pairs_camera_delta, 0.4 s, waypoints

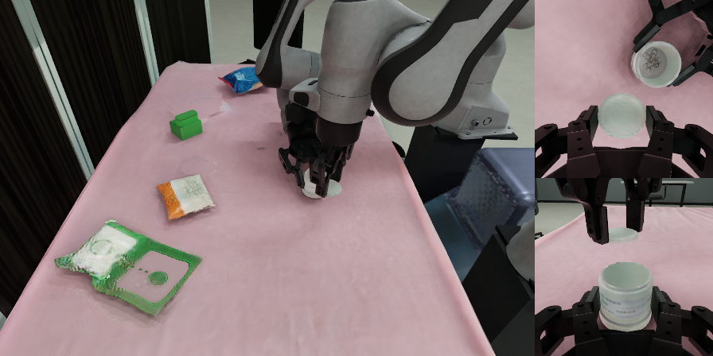R 103 3 753, 13 83 -55, -99 9 -10, 47. L 119 7 664, -1 76 65, 61 -51 61, 46. Camera 507, 0 -77 -64

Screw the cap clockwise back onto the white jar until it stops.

R: position x=+0 y=+0 z=+0 rotation rx=+0.0 ry=-0.1 rz=+0.0 grip=-40 | L: position x=-10 y=-36 z=+26 rotation rx=-1.0 ry=+3.4 rz=+1.4 grip=-40
